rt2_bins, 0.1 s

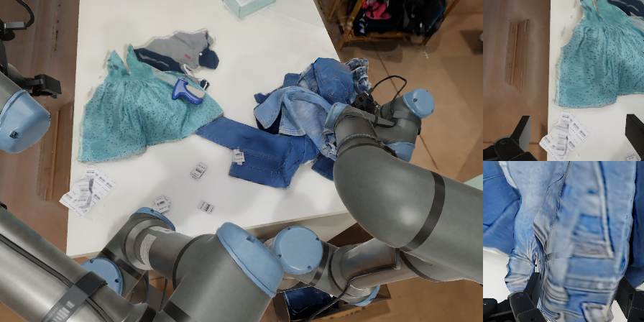R 342 -520 112, 27 20 -94, 59 -81 0, 68. L 376 306 411, 46 1 -89, 1 -100 0, 88. Camera -116 3 977, 43 -17 -89, -19 -98 10

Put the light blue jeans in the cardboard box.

0 128 128 128 128 128 128 175 128 128 128 128 128 128 0
